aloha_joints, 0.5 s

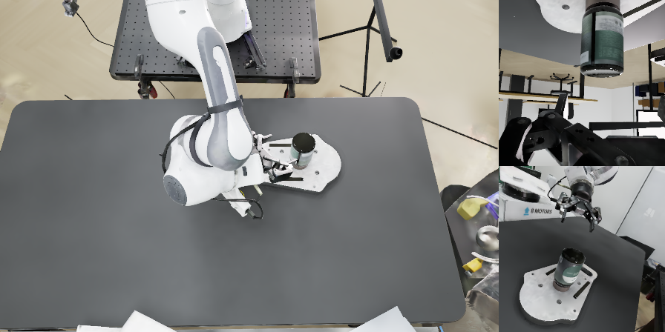R joints -16 44 18 -93 32 92 -144, 516 167 184, -54 68 -50, -77 -64 -3, 88. Camera 1031 79 1109, -45 0 -89, 0 100 0
[-0.285, 0.771, 0.318, -1.632, 0.558, 1.610, -2.518, 1.00]

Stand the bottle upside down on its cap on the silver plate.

[-0.289, 0.786, 0.326, -1.606, 0.536, 1.599, -2.482, 1.00]
